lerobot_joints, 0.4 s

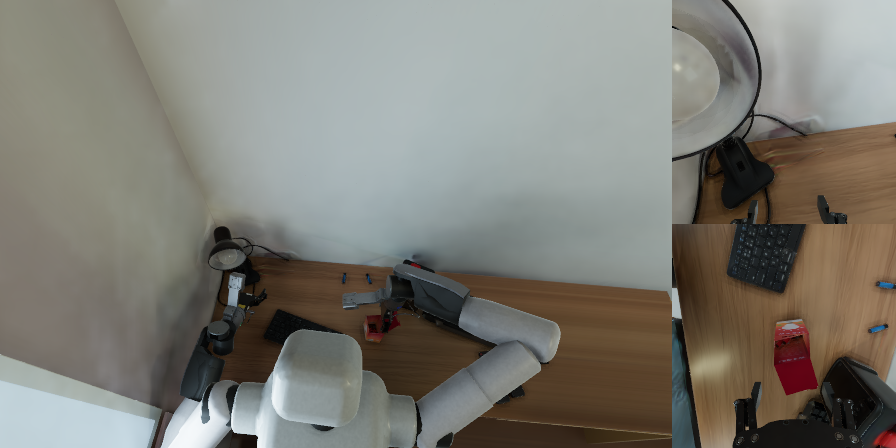R joints 126 49 -128 -122 50 52 49, 320 -154 209, 3 4 -100, 100 5 3, 70. L joints 31 30 -11 -128 -34 41 3, 401 293 127, 81 -10 -58, -13 -99 0, 70. Camera -89 -8 1362, 54 2 -84, 9 -100 3
{"right_j1.pos": 125.6, "right_j2.pos": 48.8, "right_j3.pos": -128.4, "right_j4.pos": -121.8, "right_j5.pos": 49.5, "right_j6.pos": 52.4, "right_j7.pos": 49.4, "right_grip.pos": 99, "left_j1.pos": 31.2, "left_j2.pos": 30.2, "left_j3.pos": -10.7, "left_j4.pos": -128.4, "left_j5.pos": -33.7, "left_j6.pos": 41.4, "left_j7.pos": 3.1, "left_grip.pos": 100}

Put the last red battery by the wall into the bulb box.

{"done": true}
